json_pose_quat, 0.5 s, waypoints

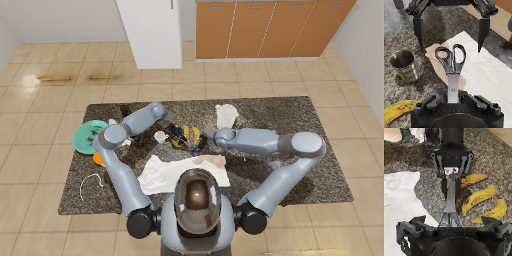R 438 -15 183, 30 48 -82, 85 -53 0, 103. L 468 37 137, -34 -54 -77, -84 54 0, 20. Camera -91 16 1280, 51 -2 -86, -4 -100 -1
{"right": {"position": [0.438, -0.015, 0.183], "rotation": [0.143, -0.835, -0.464, -0.260], "gripper": 0.103}, "left": {"position": [0.468, 0.037, 0.137], "rotation": [0.299, 0.452, -0.824, 0.165], "gripper": 0.020}}

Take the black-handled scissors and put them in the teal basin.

{"right": {"position": [0.450, -0.146, 0.235], "rotation": [0.074, -0.889, -0.337, -0.301]}, "left": {"gripper": 0.000}}
